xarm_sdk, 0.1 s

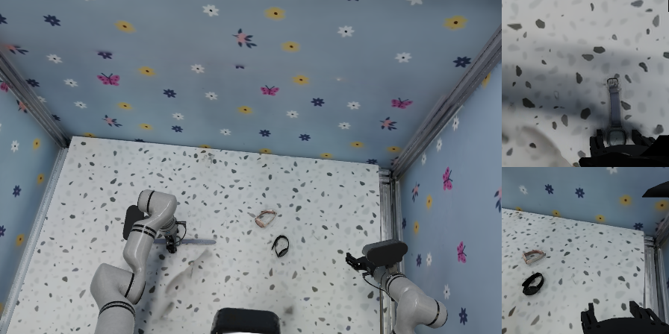R 336 -316 139, 54 17 -82, 27 -96 -1, 62. L 380 238 13, -1 0 -100, 100 3 -1, 52. Camera 39 3 1305, 43 1 -90, 5 -100 2
right.set_servo_cartesian([335.8, -315.9, 139.0, -179.1, -34.7, 15.3])
right.set_gripper_position(850)
left.set_servo_cartesian([380.0, 238.3, 13.3, -179.5, -0.2, 91.7])
left.set_gripper_position(717)

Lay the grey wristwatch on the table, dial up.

left.set_servo_cartesian([380.3, 237.6, 12.2, -179.7, 0.0, 91.7])
left.set_gripper_position(721)
